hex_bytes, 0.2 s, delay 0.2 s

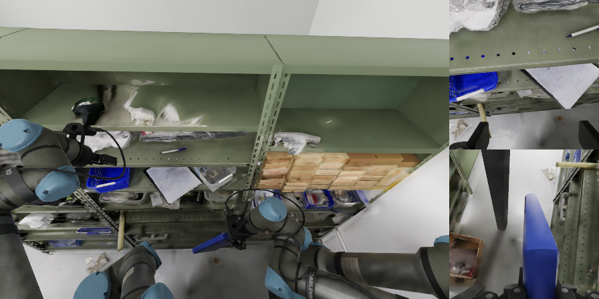R 41 814 273, -46 89 2, -24 -14 96, 21. L -446 550 451, 3 87 49, 100 0 -5, 88. Camera 1361, 2 72 70, 100 -3 0

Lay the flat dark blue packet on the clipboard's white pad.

924A2E8806DE81C71EFED800800800800800800000
